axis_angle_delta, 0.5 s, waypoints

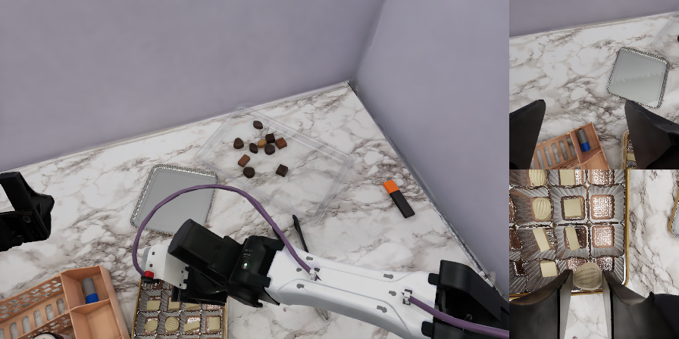R 290 40 100, 23 53 -82, 93 -36 3, 30. L 434 252 336, 89 -18 -42, -19 -98 1, 87. Camera 122 -9 765, 50 -18 -85, -33 -94 0

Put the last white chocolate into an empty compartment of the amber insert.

right position: -1.4 0.0 0.0; rotation: -0.19 0.48 0.86 3.3; gripper: 1.8
left position: 0.0 0.0 0.0
